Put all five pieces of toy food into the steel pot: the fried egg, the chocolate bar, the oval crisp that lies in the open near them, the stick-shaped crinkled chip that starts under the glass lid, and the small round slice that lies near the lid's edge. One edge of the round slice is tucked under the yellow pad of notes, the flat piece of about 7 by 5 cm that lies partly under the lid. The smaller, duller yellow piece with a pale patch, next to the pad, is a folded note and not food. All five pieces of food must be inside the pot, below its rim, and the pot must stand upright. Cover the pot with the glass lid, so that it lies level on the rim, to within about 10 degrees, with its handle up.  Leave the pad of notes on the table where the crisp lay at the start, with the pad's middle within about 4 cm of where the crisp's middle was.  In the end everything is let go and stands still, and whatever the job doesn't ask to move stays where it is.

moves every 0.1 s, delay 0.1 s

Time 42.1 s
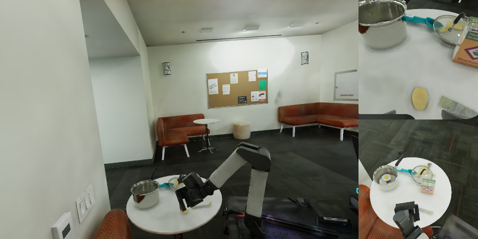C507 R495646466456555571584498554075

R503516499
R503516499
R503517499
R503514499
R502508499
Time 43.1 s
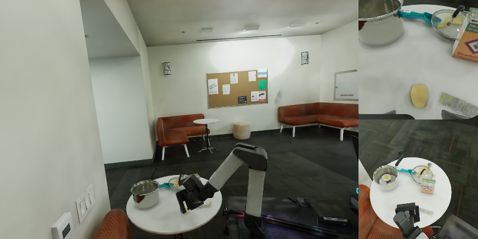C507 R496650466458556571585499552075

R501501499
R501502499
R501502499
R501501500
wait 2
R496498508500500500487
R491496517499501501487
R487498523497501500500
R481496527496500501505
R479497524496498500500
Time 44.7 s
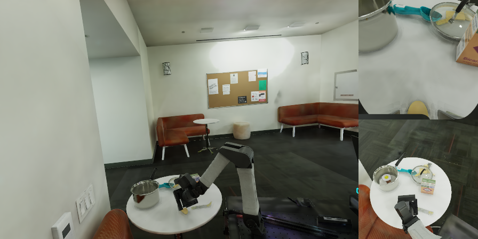C507 R491655475462562568587500549062

R495503502497496498500
R495502502498497498500
R496502502498497498500
R497502501498497498500
R497501501498497498500
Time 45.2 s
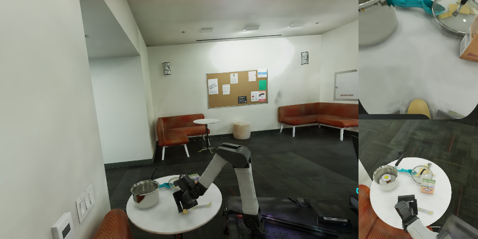C507 R491658475462565566587500550061

R499501500498497498500
R500503498498497498500
R500503498498497498500
R500503498498497498500
R500503499498497498500
R500503498498497498500
R500503498498497498500
R500503499498497498500
R500503499498498498500
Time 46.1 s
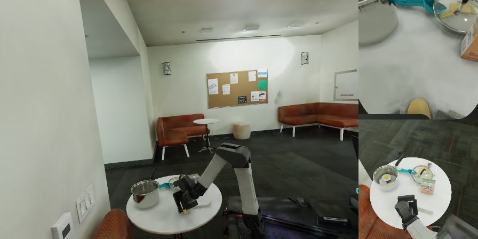C507 R491658475462565566586499551062

R500503499498498498500
R500503498
R501503498
R501502499
R501502499
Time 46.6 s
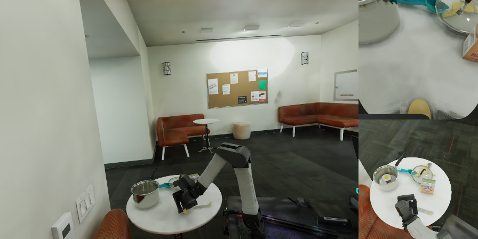C507 R491658475461566564585499552061

R501502499
R501502499
R501502499
R501502499499500499460
R501502499499500499460
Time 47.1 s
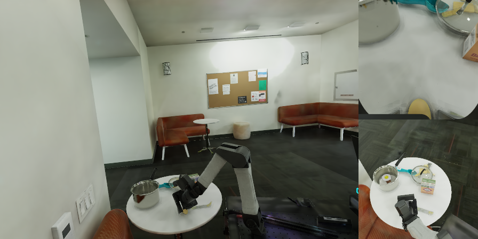C507 R490658475461566564585499553055

R503503499500501499470
R504499498500501499488
R504499498500501499488
R505500498500501499488
R505500499
R505500499
R504500498
R504500498
R504500498
R505500499
R505500499
R505500499
R504500499
R504500499
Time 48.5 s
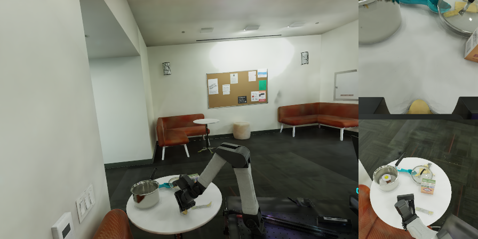C507 R490658475461567563585499553032

R503500499
R502500499
hold
hold
hold
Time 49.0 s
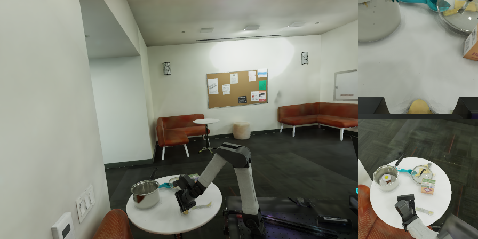C507 R491658474461567563585499553032

hold
R498486503502501504490
R495473504504501507490
R492463505506501510490
R485454509508500514490
R475444516508499514490
R468440520507498512490
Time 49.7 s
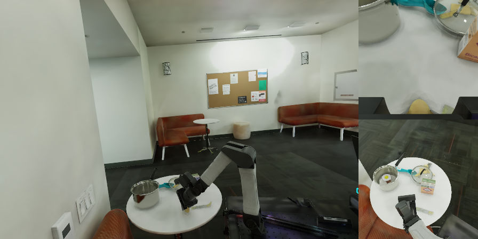C507 R493653473461566564585500553032

R456445525505495508490
R446447530504492506490
R456463525504493505490
R460477522502492501490
R463483520500491499490
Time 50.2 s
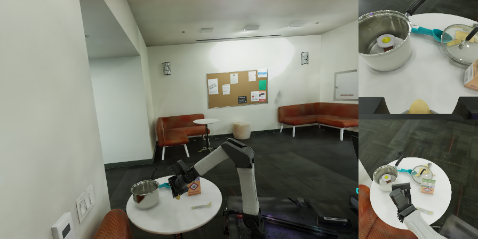C507 R481639480456563564583501556032

R465482519501492500490
R459468523503491504490
R457461524504490505490
R450458528504490506490
R448459529504490506490
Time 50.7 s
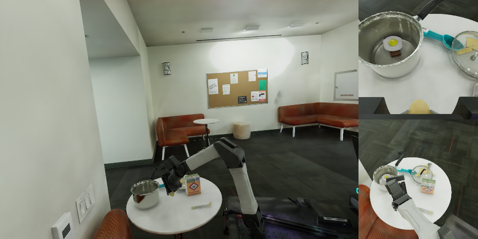C507 R471635485455567559579499561032

R462470521504492505490
R464477519503491504490
R463480520503491503490
R455480526503490504490
R452480528504490505490
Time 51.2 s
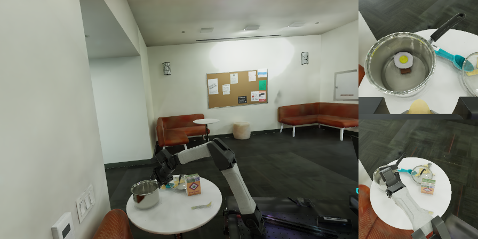C507 R459628492451567555574499567032

R454484526504490505490
R455490526504490504490
R455499525503490504490
R456506525503489504490
R459514523503489505490
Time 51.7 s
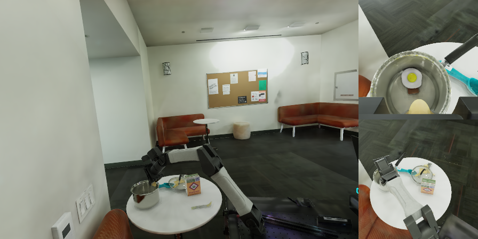C507 R444628500446567551568499573032

R461519522504489505490
R463519521505490506490
R465516520505491507490
R470511518505492507490
R473505517506494508490
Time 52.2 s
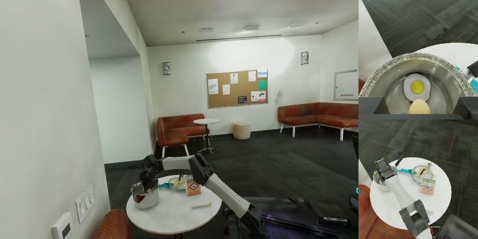C507 R435642505443569545561499579032

R476500516506495508490
R477497516506495508490
R477493516506495509490
R480492514506496509490
R483494513505496508490
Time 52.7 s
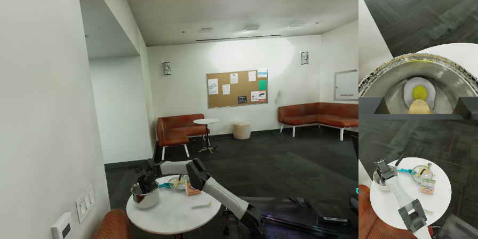C507 R431648506442569543559499581032

R483495513506497508490
R482498514506497508490
R481498515506497508490
R480496515506497508490
R480492515506497509490
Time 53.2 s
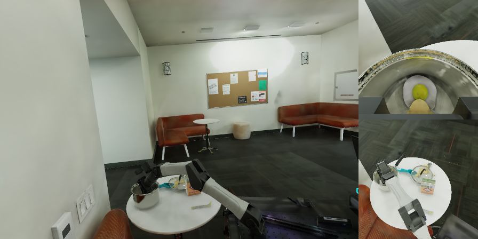C507 R431651506442570542558499581032

R482486514506497509490
R484486512506497509490
R484486512506497508490
R485486512506497508490
R485486512506498508490
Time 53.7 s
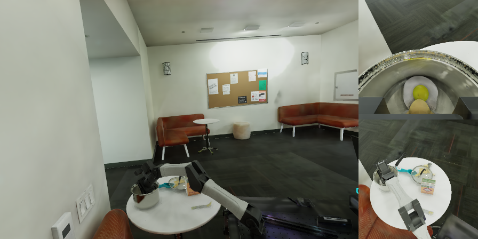C507 R430652507441569542557499582032

R488489510505499507490
R490490508504499506490
R492493505503500504490
R495495502502500503490
R497497500
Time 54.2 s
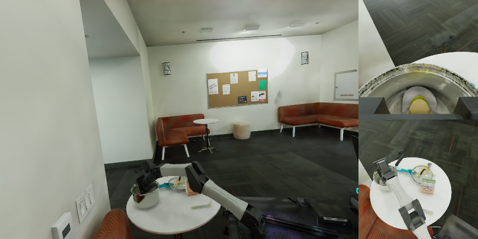C507 R427649510436563544556499583032

R500500499
R502503498
R503504497
R503504497
R503503497
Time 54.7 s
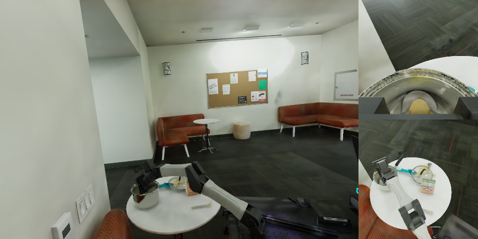C507 R426649511435562544556499583032

R501497498
R501496499
R500493499
R500493500
R500492500
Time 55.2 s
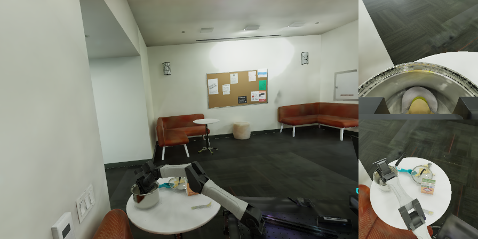C507 R427651510436563544556499583032

R500492500
R499492500
R500492500500500501516
R500492501500500501516
R500492501500500501514
R499492500
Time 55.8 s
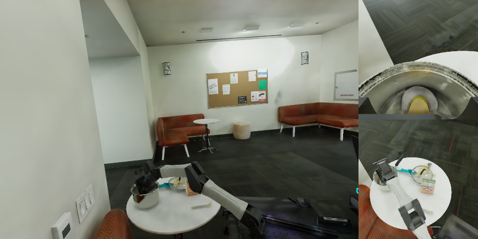C507 R427652510436564544556499583049

R499492500
R499492500
R499493500
R500497499
hold
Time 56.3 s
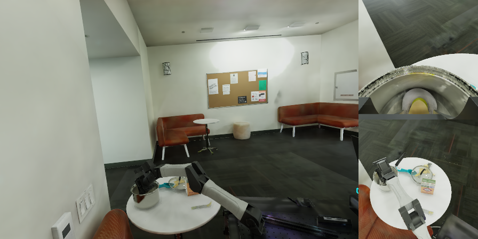C507 R426649510436563544556499583047

hold
R500502499
R499480500502500503500
R498457501504500506500
R497449501505500507500
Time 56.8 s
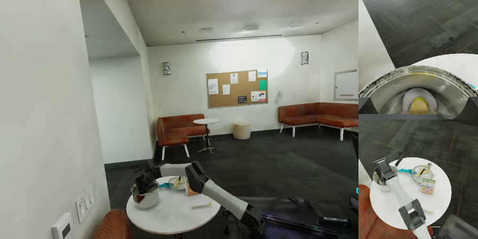C507 R427648510436562544556499583047

R497450501505500507500
R505451500504503507500
R513455499502506505500
R526458499500513504500
R533458503499518506500
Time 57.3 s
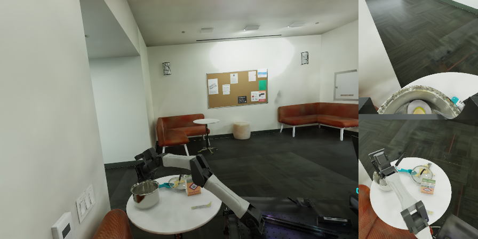C507 R428624510430553548557500582047

R541476509496523504500
R542491517495526503500
R543508527493528501500
R546521532491529499500
R535527525492522498500
